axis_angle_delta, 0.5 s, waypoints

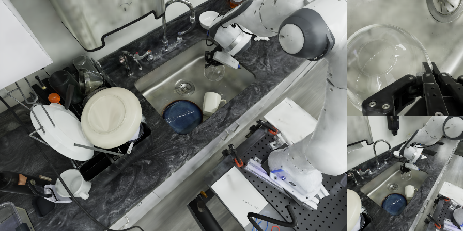R 623 -115 -56, 33 29 -90, 67 60 43, 5. Camera 156 494 774, 36 -28 -89, -62 -79 0

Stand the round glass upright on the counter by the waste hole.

position: -2.1 -1.3 18.1; rotation: 0.55 0.02 -0.83 0.9; gripper: 0.0
